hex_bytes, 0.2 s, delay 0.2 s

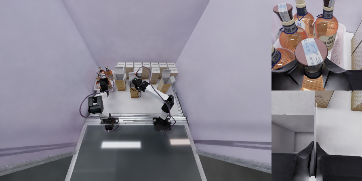R 37 716 519, 0 60 80, 100 -5 4, 3. L -381 757 632, -27 3 96, 96 0 27, 32. Camera 956, 1 85 53, 100 -1 0

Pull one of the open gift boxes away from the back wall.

7CC80B8227FA810806FB7800800800800800800FFF
